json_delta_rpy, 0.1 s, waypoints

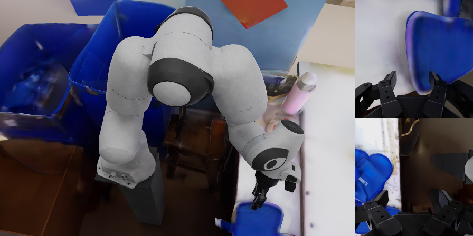R 325 -245 297, -2 1 -100, -100 -1 2, 85. L 446 187 43, -9 -39 -92, -15 -90 40, 56. Camera 226 -124 1009, -9 52 -85, 98 18 0

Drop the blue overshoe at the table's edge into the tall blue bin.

{"left": {"position": {"x": 1.5, "y": 0.0, "z": 0.1}, "rotation": {"roll": 0.8, "pitch": -0.9, "yaw": -0.1}, "grip": 0.00}}
